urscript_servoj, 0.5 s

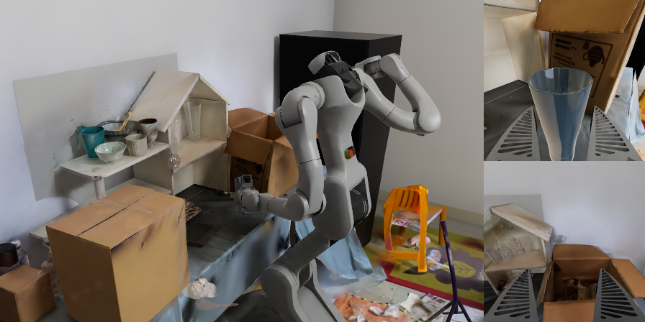R joints -125 -9 140 -167 140 -67 1, 263 -324 565, 93 3 -37, 2 -100 -2, 118. L joints 95 10 18 -105 9 5 -30, 416 -96 99, 60 -73 -34, -77 -63 0, 104. Camera -683 1458 956, 55 -76 -34, -81 -58 0
servoj([-2.1732, -0.1542, 2.4392, -2.9144, 2.4491, -1.1643, 0.0112]) # right
rq_move(3) # right
servoj([1.6630, 0.1695, 0.3145, -1.8301, 0.1606, 0.0941, -0.5154]) # left
rq_move(35) # left

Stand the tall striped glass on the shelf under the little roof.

servoj([1.6540, 0.1669, 0.3149, -1.8171, 0.1596, 0.0867, -0.5155]) # left
rq_move(68) # left
